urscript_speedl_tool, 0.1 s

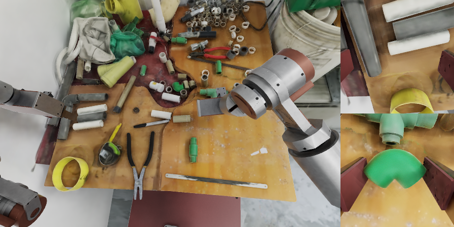R 83 550 221, -2 93 36, 100 0 6, 54. L -451 483 193, 2 100 3, 99 -1 -16, 84. Camera 589, -14 93 35, 99 15 0

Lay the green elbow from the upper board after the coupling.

speedl(in_tool([-0.009, -0.008, 0.006, 0.00, 0.00, 0.00]), a=5) # right
rq_move(110) # right
speedl(in_tool([0.000, 0.000, 0.000, 0.00, 0.00, 0.00]), a=5) # left
rq_move(0) # left
